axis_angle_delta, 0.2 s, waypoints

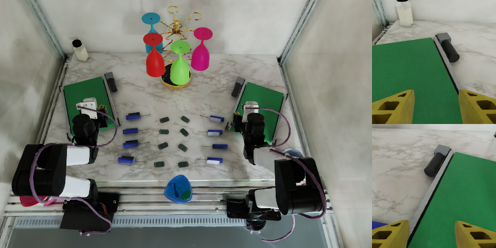R 365 -272 101, 90 2 -43, 4 -100 4, 42. L 353 341 114, 95 16 -25, 16 -99 0, 41. Camera -175 -30 946, 49 0 -87, 4 -100 3

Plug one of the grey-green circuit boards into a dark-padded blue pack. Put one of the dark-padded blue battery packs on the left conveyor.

right position: -2.2 3.4 0.2; rotation: -0.16 0.41 0.90 9.4; gripper: 4.1
left position: 0.6 -2.1 0.1; rotation: 0.34 0.43 -0.84 15.6; gripper: 4.0
